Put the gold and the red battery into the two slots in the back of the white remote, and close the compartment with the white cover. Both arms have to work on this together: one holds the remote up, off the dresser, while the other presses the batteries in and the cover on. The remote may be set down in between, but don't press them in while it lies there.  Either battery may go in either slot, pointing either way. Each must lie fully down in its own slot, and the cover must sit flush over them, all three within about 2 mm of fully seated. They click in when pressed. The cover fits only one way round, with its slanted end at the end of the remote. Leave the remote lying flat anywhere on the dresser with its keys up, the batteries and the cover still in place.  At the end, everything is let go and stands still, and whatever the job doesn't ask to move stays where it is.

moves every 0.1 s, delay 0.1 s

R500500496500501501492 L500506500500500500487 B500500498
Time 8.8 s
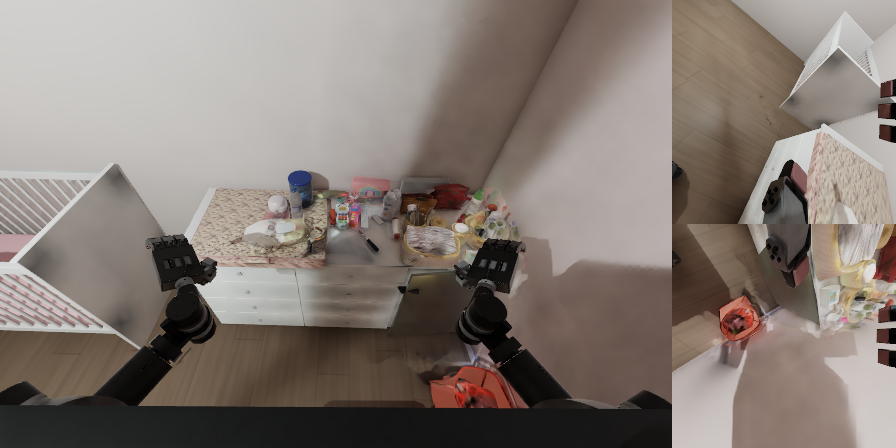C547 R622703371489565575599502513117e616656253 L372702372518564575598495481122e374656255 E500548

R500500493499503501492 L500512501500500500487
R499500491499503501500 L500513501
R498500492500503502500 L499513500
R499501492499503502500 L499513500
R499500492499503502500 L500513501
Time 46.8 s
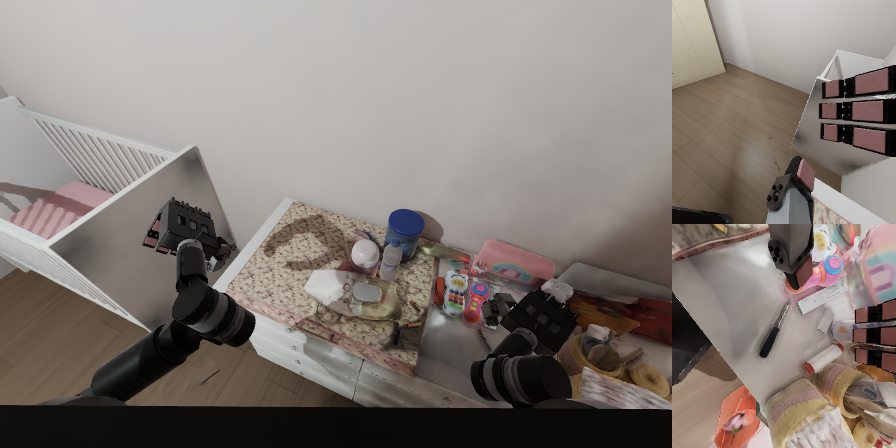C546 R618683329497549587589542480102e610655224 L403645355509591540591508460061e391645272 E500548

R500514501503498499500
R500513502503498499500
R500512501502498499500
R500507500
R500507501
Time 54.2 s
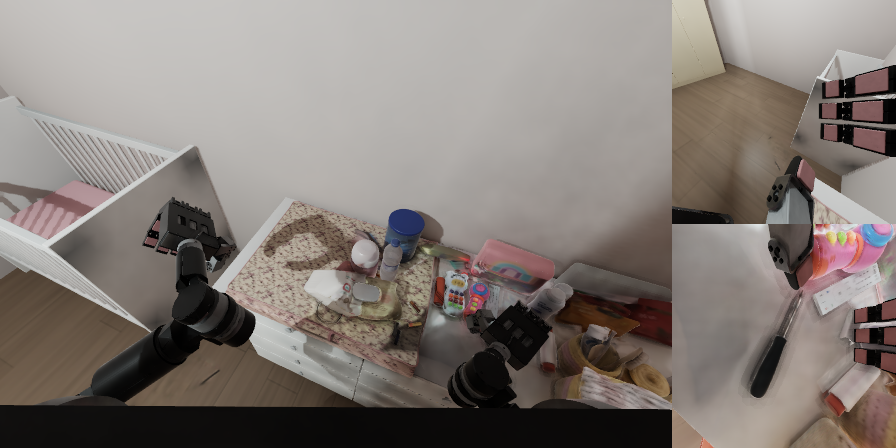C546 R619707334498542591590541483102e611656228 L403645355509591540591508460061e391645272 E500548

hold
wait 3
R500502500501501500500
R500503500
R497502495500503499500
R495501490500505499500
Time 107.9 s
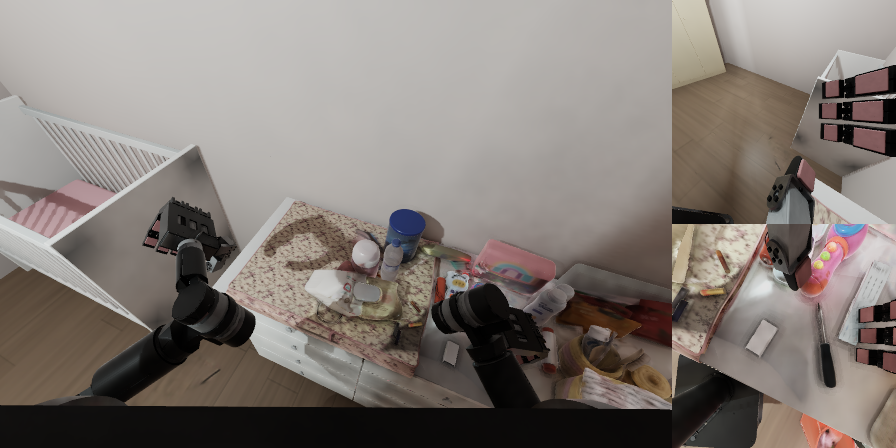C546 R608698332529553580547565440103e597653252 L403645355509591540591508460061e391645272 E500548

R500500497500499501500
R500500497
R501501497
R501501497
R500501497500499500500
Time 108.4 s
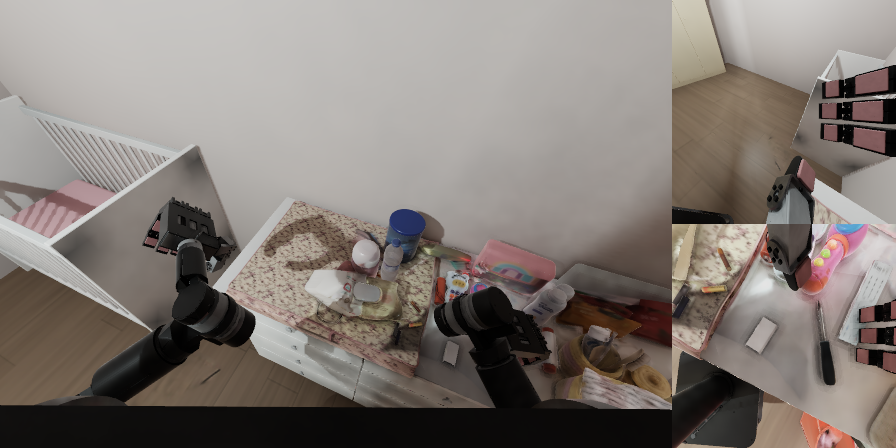C546 R608698331528553580547565441103e598653251 L403645355509591540591508460061e391645272 E500548

R500501498
hold
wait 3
R501501494499499499500
R502501488499497499500
R503501486500497500500
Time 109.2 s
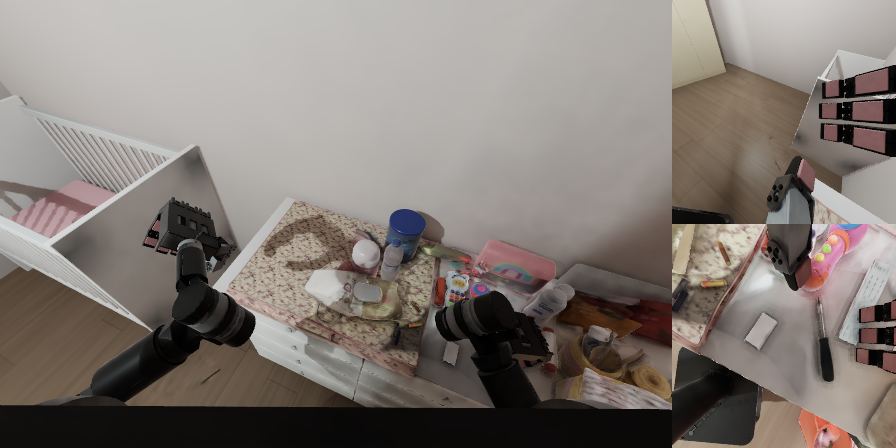C546 R609698328526553580549565441103e599654249 L403645355509591540591508460061e391645272 E500548

R503501490
R502502490499498500500
R502502487499497500500
R503501486500497499500
R502501490
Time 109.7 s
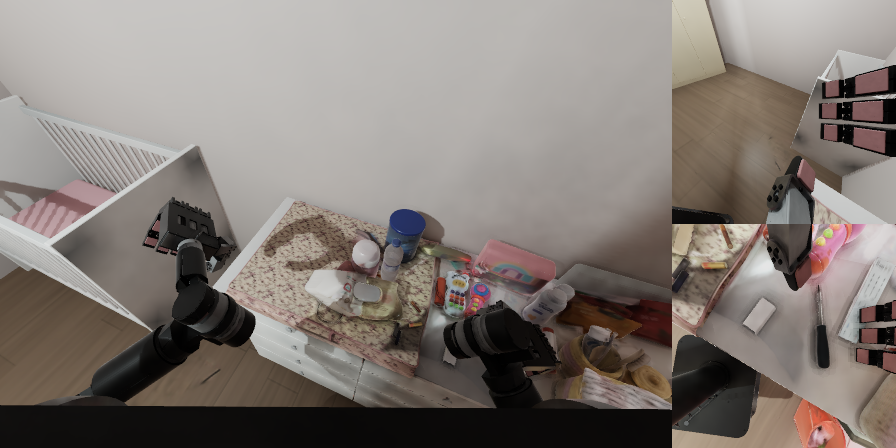C546 R610698322523553582552564444103e602655241 L403645355509591540591508460061e391645272 E500548

R502501490500498500500
R503501487500497500500
R504502486500497500500
R502501490
R501492496
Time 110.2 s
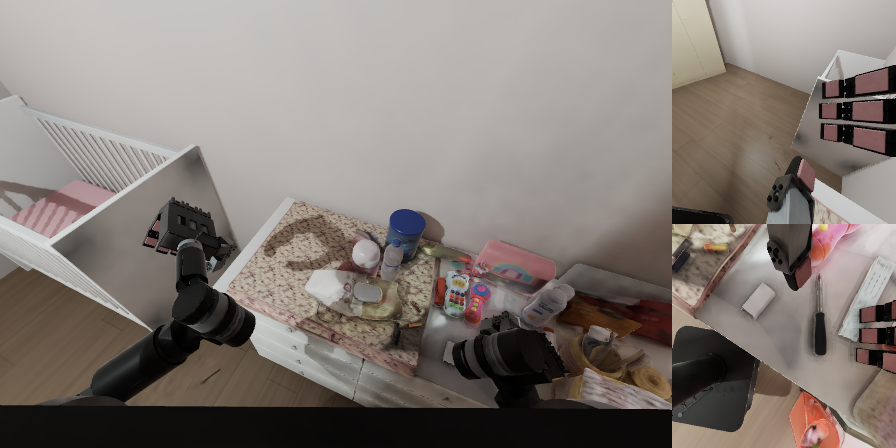C546 R611698316519553583554564446103e605656234 L403645355509591540591508460061e391645272 E500548

R500483499
R500481501500499500478
R500482501500499500478e493500501
R500482501501500500480e491499501
R499483500500501501477
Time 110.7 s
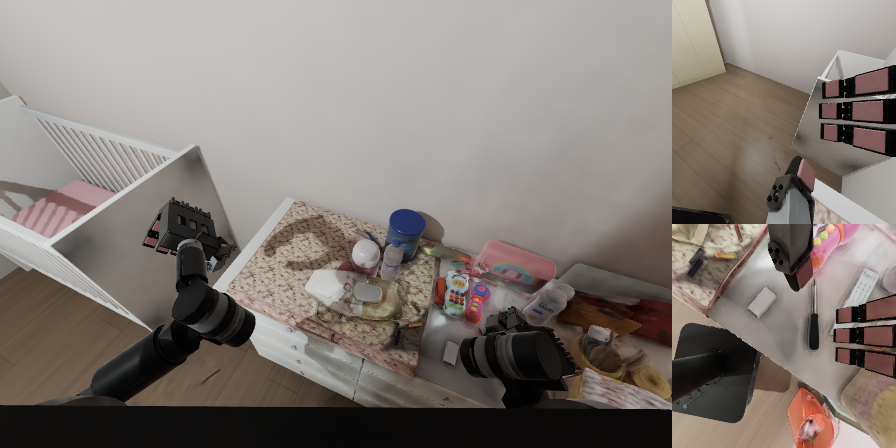C546 R612691315518554582556563446082e605656234 L403645355509591540591508460061e391645272 E500548

R500490501
R500497501
hold
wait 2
R505503502499499496500
R510506503497498491500
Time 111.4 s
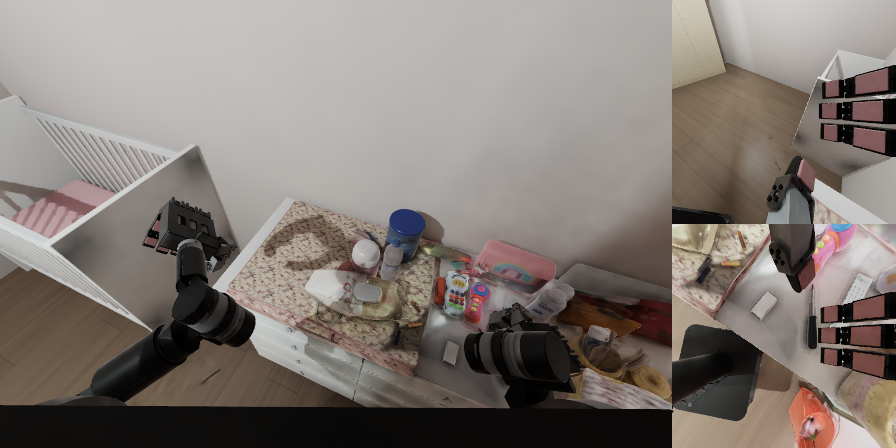C546 R612686315519554582556563446059e603656236 L403645355509591540591508460061e391645272 E500548

R511507504496498490500
R509505503497499493500
R509505503497499493500
R511506503496499491500
R512506503495499491500
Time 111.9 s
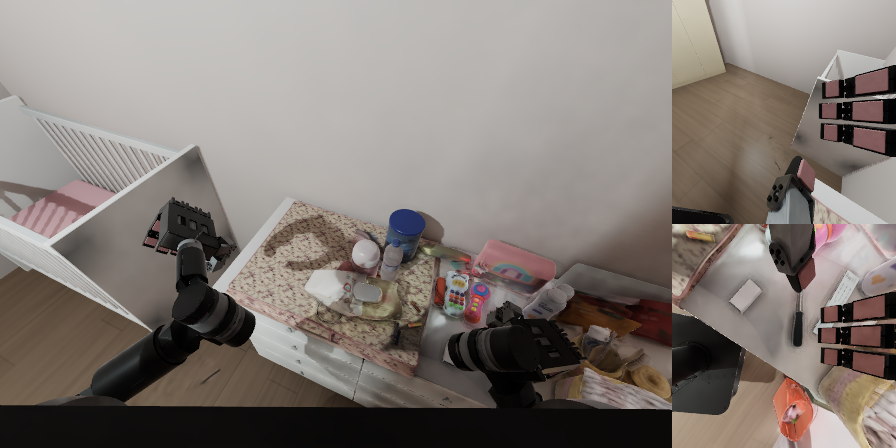C546 R617689317524556579565551444059e604656238 L403645355509591540591508460061e391645272 E500548

R509505503496499493500
R509505503497499493500
R511506504497498491500
R511506504496498491500
R509505502496499493500
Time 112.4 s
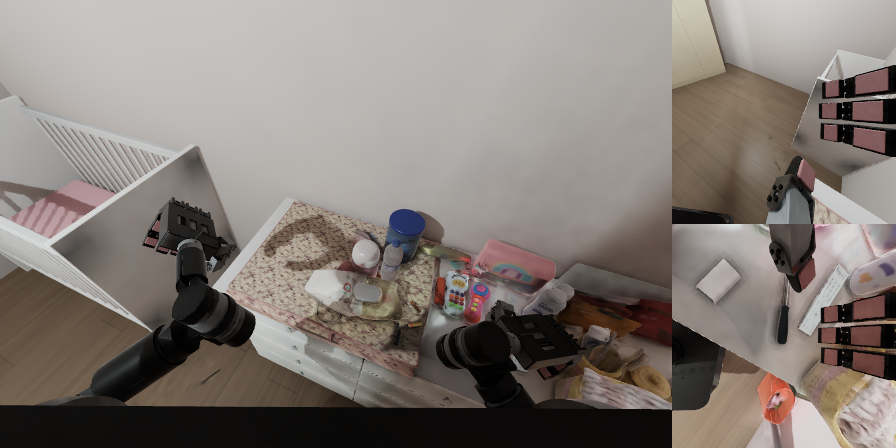C546 R623693319533558575574533442059e605656242 L403645355509591540591508460061e391645272 E500548

R509505503497499492500
R510506504497498491500
R510506503496498492500
R509505502496499493500
R508504503497499493500
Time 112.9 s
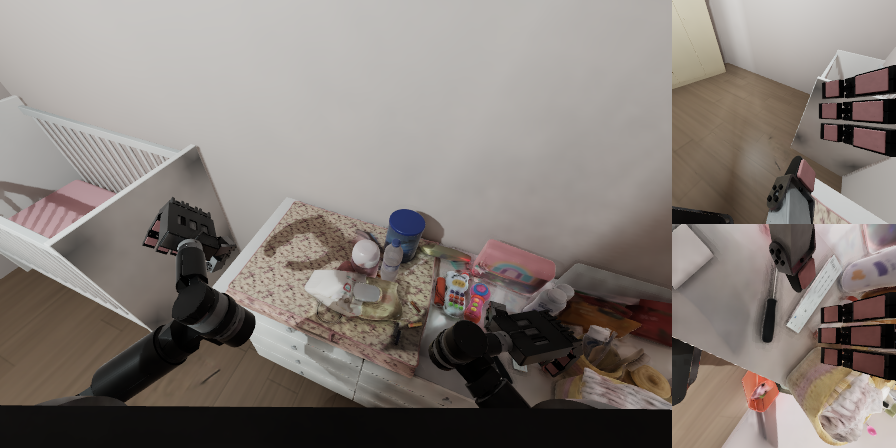C546 R628696320539557572580519442059e606656245 L403645355509591540591508460061e391645272 E500548

R508504503498499494500
R507504502498499495500
R506504502497499495500
R506503502498499495500
R505502502499500495500
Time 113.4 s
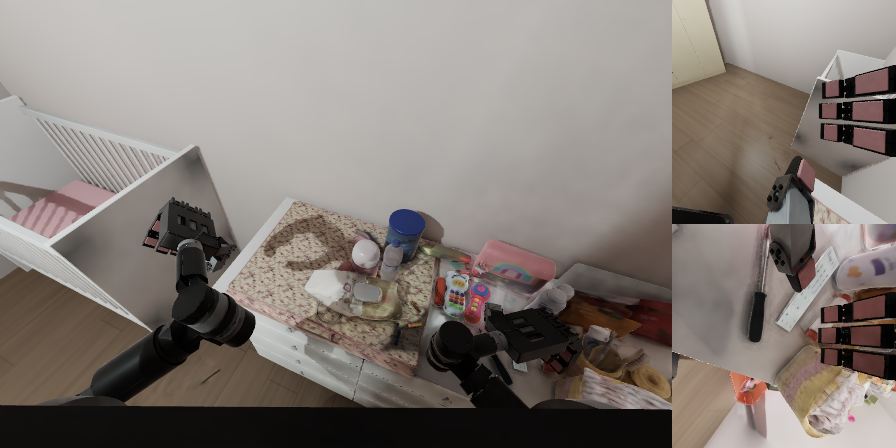C546 R633698321544556570582505443059e606655247 L403645355509591540591508460061e391645272 E500548

R504502501498500497500e495500501
R503502502498499498500
R503503500499500497500
R503502501499500497500
R503502501499499497500
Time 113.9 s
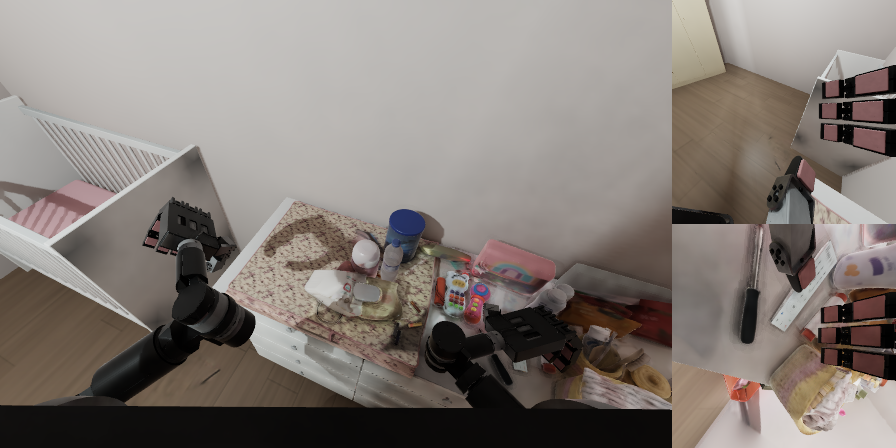C546 R635699322548555568583499444059e604655249 L403645355509591540591508460061e391645272 E500548

R503502501
R503502501499500498500
R502501501
R502501501499499498500
R502501501
